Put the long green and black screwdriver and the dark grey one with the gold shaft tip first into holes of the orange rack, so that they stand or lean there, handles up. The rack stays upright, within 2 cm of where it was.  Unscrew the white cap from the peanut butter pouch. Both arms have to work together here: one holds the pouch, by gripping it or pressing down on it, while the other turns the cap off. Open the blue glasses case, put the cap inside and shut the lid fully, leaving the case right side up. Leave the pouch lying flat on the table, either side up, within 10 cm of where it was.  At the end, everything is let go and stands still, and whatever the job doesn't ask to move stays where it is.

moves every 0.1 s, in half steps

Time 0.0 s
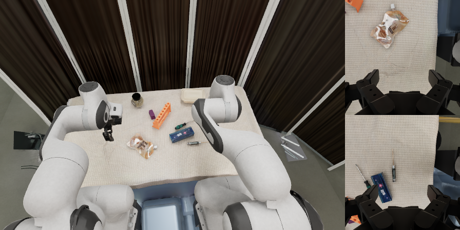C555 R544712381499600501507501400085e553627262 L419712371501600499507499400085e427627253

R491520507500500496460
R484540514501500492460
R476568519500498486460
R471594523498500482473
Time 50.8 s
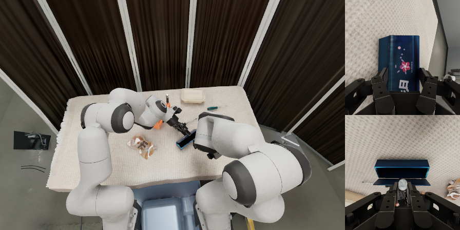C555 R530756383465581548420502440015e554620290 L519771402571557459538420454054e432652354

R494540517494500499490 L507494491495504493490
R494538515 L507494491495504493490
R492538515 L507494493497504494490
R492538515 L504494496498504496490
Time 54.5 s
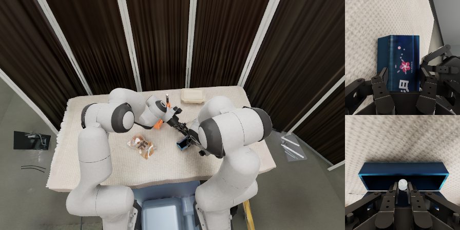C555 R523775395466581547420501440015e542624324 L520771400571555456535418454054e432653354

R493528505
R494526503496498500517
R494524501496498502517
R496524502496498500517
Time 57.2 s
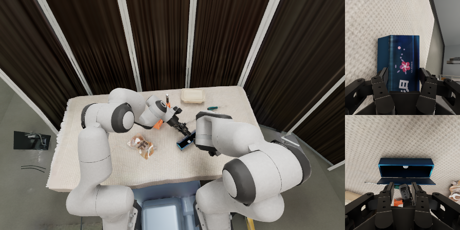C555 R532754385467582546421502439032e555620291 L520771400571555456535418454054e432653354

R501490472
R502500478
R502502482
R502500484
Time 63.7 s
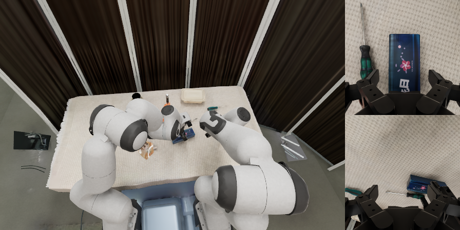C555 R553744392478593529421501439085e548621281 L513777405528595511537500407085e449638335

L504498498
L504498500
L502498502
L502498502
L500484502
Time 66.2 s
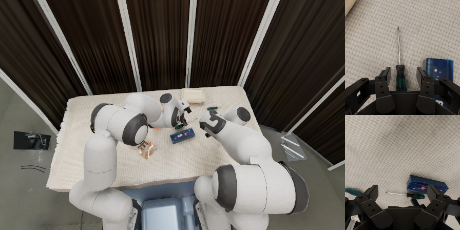C555 R553745392478593529421500439085e548621281 L515771426534593516545500410045e448643341

L506520515503494494500
L507514513503494494500
L507508511503494494500
L505504511505496494500
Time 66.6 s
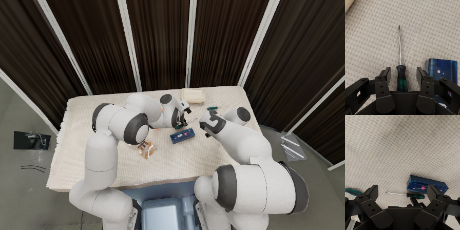C555 R553745392478593529421500439085e548621281 L515773427534593516545499411045e448644343

L505502509505496494500
L505502509505496494500
L503502506503496494500
L502504504
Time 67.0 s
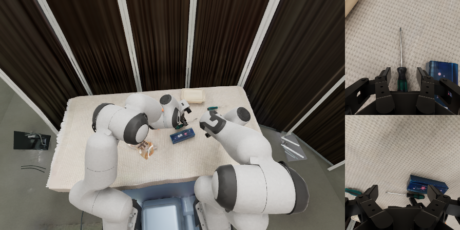C555 R553745392478593529421500439085e548621281 L515773427535592518547499411045e448644343

L500504504
L500502502
hold
hold
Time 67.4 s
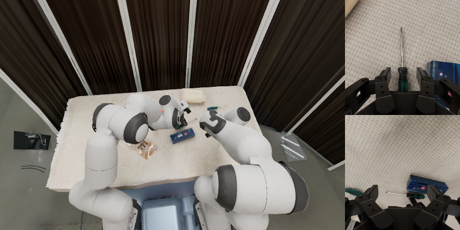C555 R553745392478593529421500439085e548621281 L515774428536592518547499412045e448645344

hold
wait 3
L500512502500498500500
L498524504
L498534504500496500500
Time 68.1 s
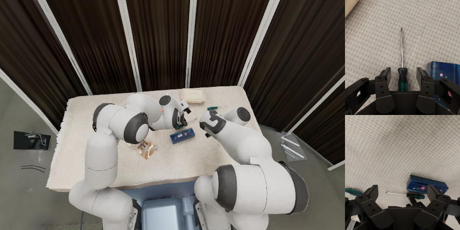C555 R553745392478593529421500439085e548621281 L515775428536592519547499412045e448646344

L496542504502494500500
L498542504
L502538502
L504528502
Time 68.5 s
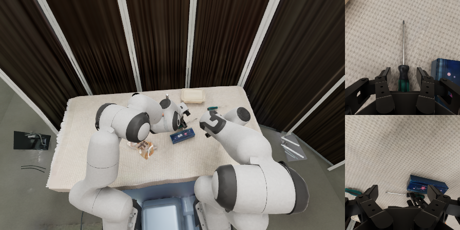C555 R553745392478593529421500439085e548621281 L514780428535592520549500413045e449649347

L506520505
L502514502
L498510500
L498506498
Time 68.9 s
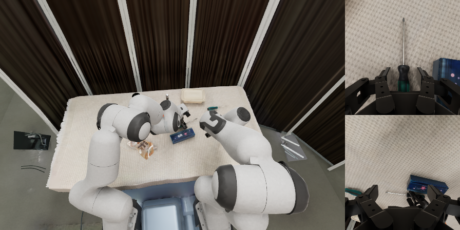C555 R553745392479593529421501439085e548621281 L515783428535591520549500413045e449650348

L498504498
hold
hold
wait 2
L498502498498502500460
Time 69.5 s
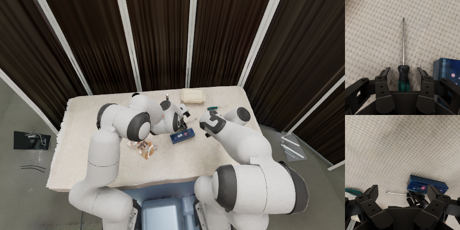C555 R553745392478593529421501439085e548621281 L515783428535591520549500413045e449650348

L498500498498502500460
L498500498498502500460
L498500498498500500469
L500500498498500502479
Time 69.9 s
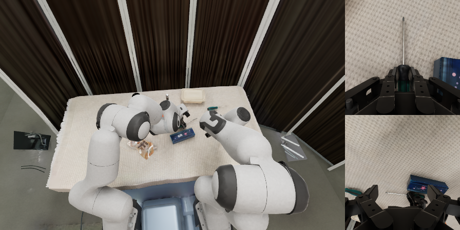C555 R553745392478593529421501439085e548621281 L514783428536591520549500413021e449651349

L500500496498500502479
L500500498498500502479
hold
hold
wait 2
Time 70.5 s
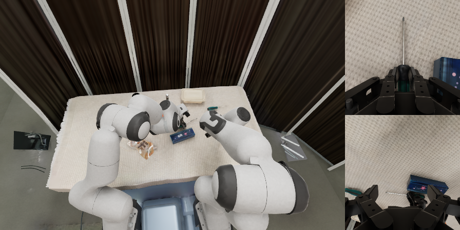C555 R553745392478593529421501439085e548621281 L514783428535591519549500413021e449650349

L500484498
L500468498
L500442496492492495490
L498418500485482490490
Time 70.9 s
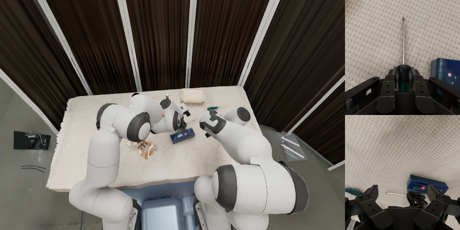C555 R553745392478593529421501439085e548621281 L515781427536592517549497413021e449649347

L494394501477472485490
L490378503472466483490
L485370504468464480490
L482370502468462482490
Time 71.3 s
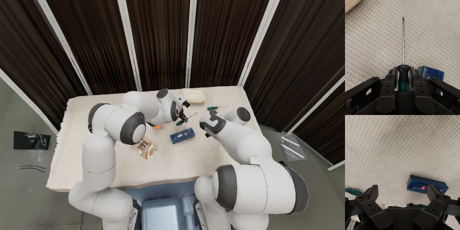C555 R553745392478593529421501439085e548621281 L515765427541591509561480423021e445641341

L480374502466462484490
L480380502466462484490
L480382502463462486490
L480384502463462486490
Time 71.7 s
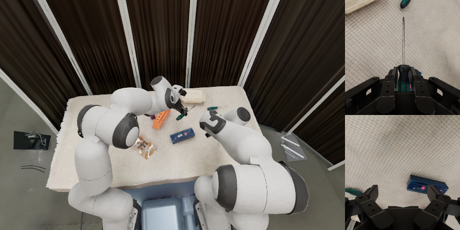C555 R553745392478593529421501439085e548621281 L514749426546589501570464438021e441635334

L475386503461462488490
L475386503461464488490
L471388505461464490490
L469388505461464492490
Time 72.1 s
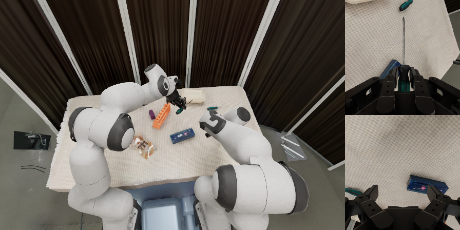C555 R553745392478593529421501439085e548621281 L511730426552585490577448462021e438631330

L465390506458464493490
L463390506458464493490
L459392508458464495490
L457394507458466495490
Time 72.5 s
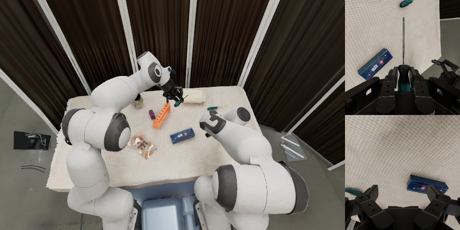C555 R553745392478593529421501439085e548621281 L506713425556580480579441487021e435630328

L451396507456466497490
L447398508456466497490
L437404509456468499490
L431410509456468501490
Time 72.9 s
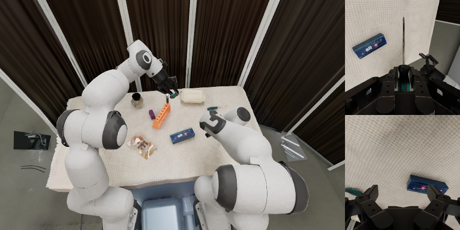C555 R553745392478593529421501439085e548621281 L498698424560574471579440512021e432630328

L422426510455470503490
L416442511455470503490
L434464515466476502490
L434498517466478502490
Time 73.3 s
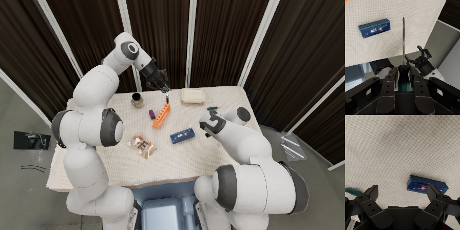C555 R553745392478593529421501439085e548621281 L487689423562570465578446531021e428630329

L432524517462478502490
L446530518468482503490
L448548518466480502490
L452562519463478504490
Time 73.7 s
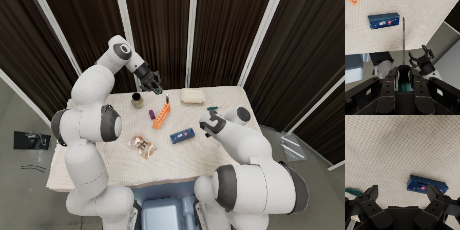C555 R553745392478593529421501439085e548621281 L477693423564564458576455547021e426632334

L464554516467482504490
L468566517465482504490
L472574515461480506490
L478562516467482504490
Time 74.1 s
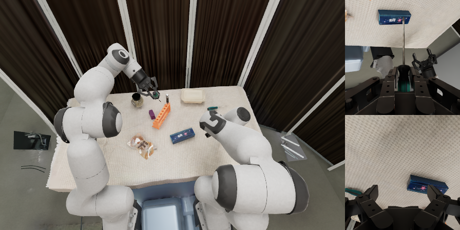C555 R553745392478593529421501439085e548621281 L473702423565559453574465557021e425636338

L480570516465482506490
L480574516463482508490
L482562516467484506490
L486560519469484507490
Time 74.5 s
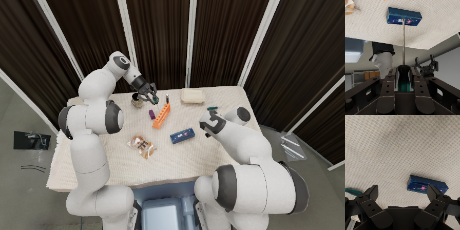C555 R553745392478593529421501439085e548621281 L471714422566553447571479567021e424641345

L488556519471486507490
L488550517473486507490
L490542517477488506490
L490530517483490504490
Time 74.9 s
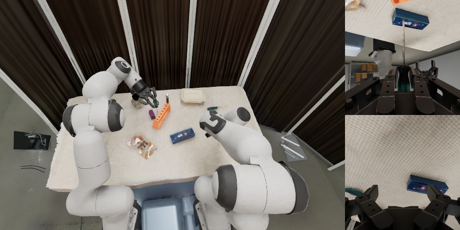C555 R553745392478593529421501439085e548621281 L471722422566549443569490572021e424646349

L490524517486490502490
L492518517486492502490
L492518517488492503490
L492520517488492503490
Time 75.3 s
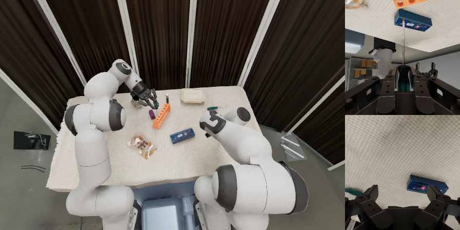C555 R553745392478593529421501439085e548621281 L471725423566547442568495573021e423648352

L492522517488492503490
L492522515488492503490
L492518517490492503490
L492512517492492501490
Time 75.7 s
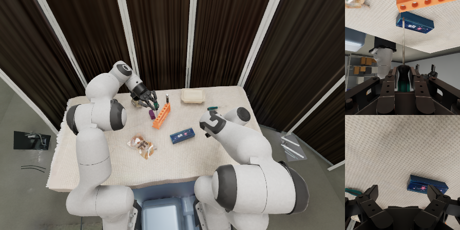C555 R553745392478593529421501439085e548621281 L471728423566545441567498574021e423650353

L492506517494492501490
L490502515496492502490
L490500515496494502490
L492500515496494502490
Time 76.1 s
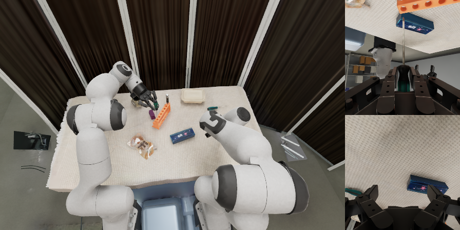C555 R553745392478593529421501439085e548621281 L470728423567545441566500575021e423651354

L493500513496494500490
L495502510
L498504504
hold
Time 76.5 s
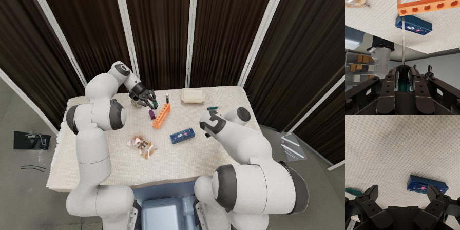C555 R553745392478593529421501439085e548621281 L469728425568544442565501576021e422652354

L504500498
L504498498
L504496498
hold
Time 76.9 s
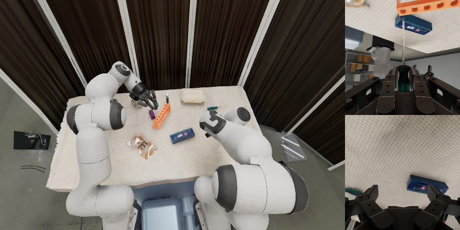C555 R553745392478593529421501439085e548621281 L470728425568544442565501576021e422652355

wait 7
L500504496
L503510494
L503516492
L503518492
L503520492
L503522492
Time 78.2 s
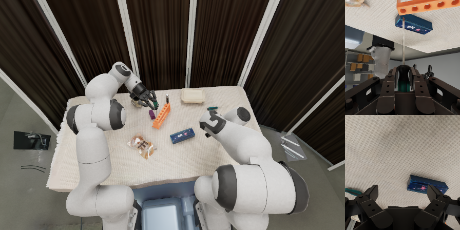C555 R553745392478593529421501439085e548621281 L470729424568543441565501576021e422652355

L503520494
L502518496
L500516496
L500516496
L500514496
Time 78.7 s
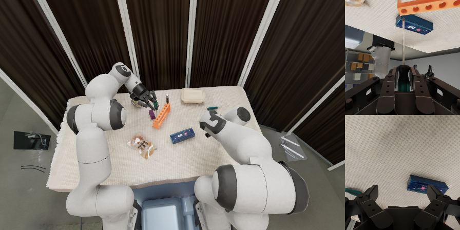C555 R553745392478593529421501439085e548621281 L470729424568543441565501576021e422653355

L500514498
L500510498
L500506498
hold
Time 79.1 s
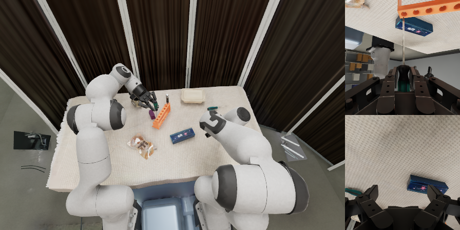C555 R553745392478593529421501439085e548621281 L470731424569543442564501577021e422653355

hold
hold
hold
hold
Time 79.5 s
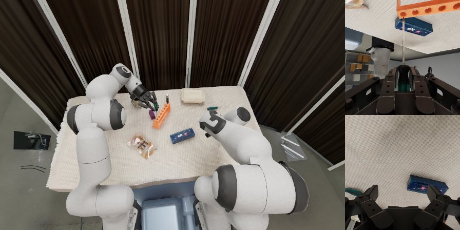C555 R553745392478593529421501439085e548621281 L470731424569544442565500576021e422652355

hold
hold
hold
hold
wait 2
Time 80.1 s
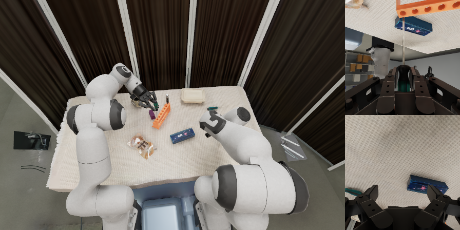C555 R553745392478593529421501439085e548621281 L470731424569544442565500576021e422652355

hold
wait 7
L500504502
L498508502502502500490
L500514504
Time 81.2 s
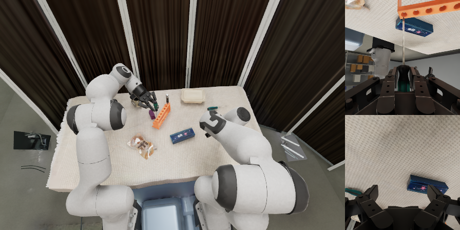C555 R553745392478593529421501439085e548621281 L470731424568544442565501576021e423652354

L500520504
L502526504
L502534504
L501544506
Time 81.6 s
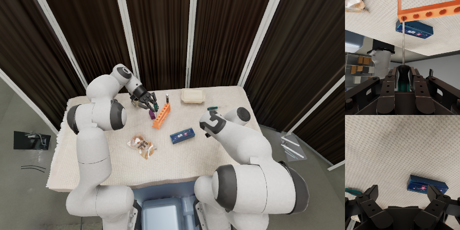C555 R553745392478593529421501439085e548621281 L470733423568546442565500576021e423652355

L499552506500502500490
L499560506
L501562506
L501548506
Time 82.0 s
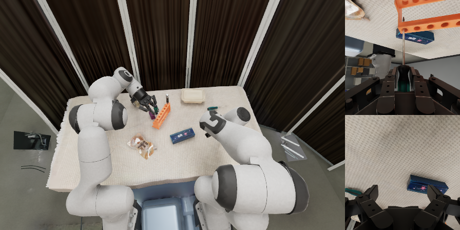C555 R553745392478593529421501439085e548621281 L469739423567546442565500576021e423654356

L501544506
L501540508
L501534508
L501534508
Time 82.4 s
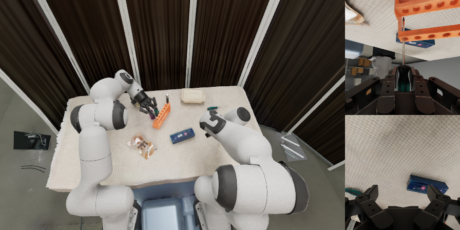C555 R553745392478593529421501439085e548621281 L469745423567546442566500576021e423656358

L501532508
L501532508
L501526508
L503526508
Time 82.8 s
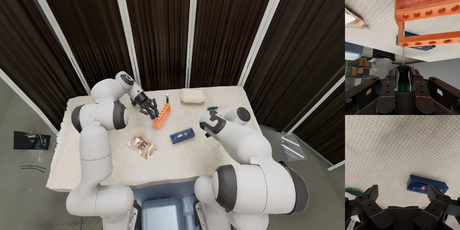C555 R553745392478593529421501439085e548621281 L469748423567546442566500576021e423658358

L503526506496498498490
L505524507
L503520506
L505516507
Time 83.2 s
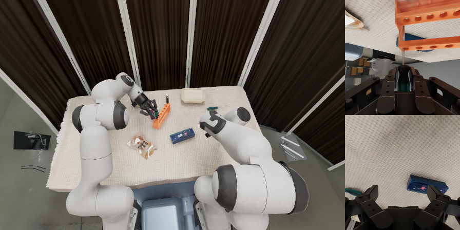C555 R553745392478593529421501439085e548621281 L469750423567546442565501576021e423659359

L505512507
L505510509
L505510509
L505510509
L505508509
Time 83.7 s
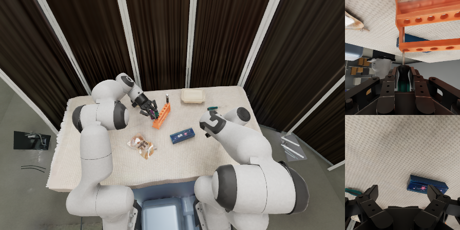C555 R553745392478593529421501439085e548621281 L469750423567546441565501576021e423659359

L505506509
L505502511
L505498511
L505494511
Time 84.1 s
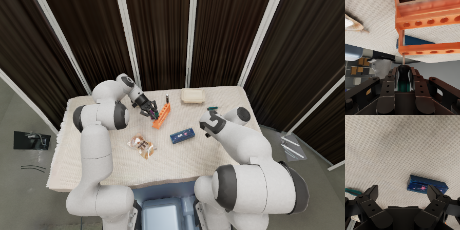C555 R553745392478593529421501439085e548621281 L469752423567545441565501576021e423660360

L505494507
L504494502
L504494500
L502496498
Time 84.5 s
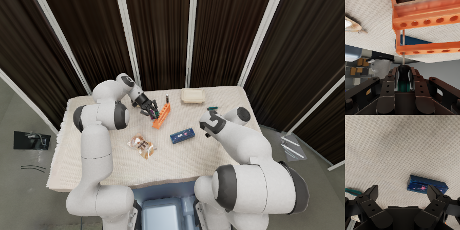C555 R553745392478593529421501439085e548621281 L470752424568545442565500576021e423661360

L502496496
L500496496
L500496496
L498496498
hold
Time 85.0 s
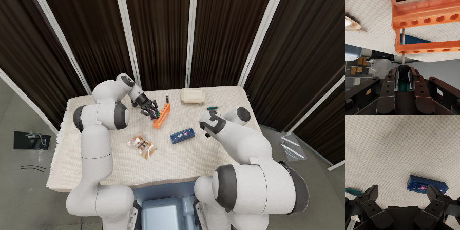C555 R553745392478593529421501439085e548621281 L470751424568545442565500576021e423661360

hold
hold
hold
L498498500500500500540
L498498500500500500540
